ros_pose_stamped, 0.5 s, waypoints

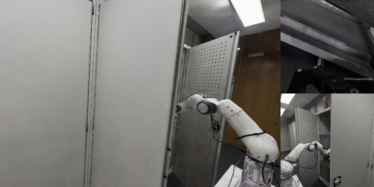R 787 -33 305, 27 -4 -96, -45 88 -16, 86. Camera -48 903 835, 80 -59 -9, -58 -81 9
pose: {position: {x: 0.7867, y: -0.0329, z: 0.3053}, orientation: {x: -0.240, y: 0.961, z: -0.053, w: 0.126}}
gripper: {position: 0.0856}

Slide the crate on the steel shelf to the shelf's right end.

pose: {position: {x: 0.7865, y: -0.0270, z: 0.3057}, orientation: {x: -0.239, y: 0.961, z: -0.051, w: 0.129}}
gripper: {position: 0.0857}
